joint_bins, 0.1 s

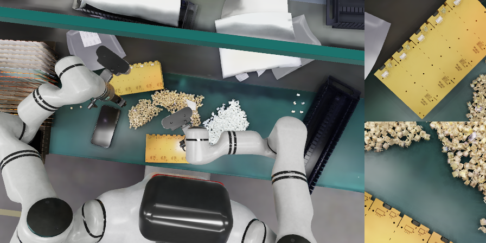R joints 62 112 -146 -98 -126 -89 240, 183 -28 15, 1 1 -100, 59 -80 -1, 15. L joints -39 -81 108 102 114 105 -201, 291 243 110, 0 0 -100, -50 -87 0, 4. Camera 200 9 893, 5 0 -100, 12 -99 0

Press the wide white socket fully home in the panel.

129 127 130 126 129 127 128 93 125 123 133 135 130 130 120 0
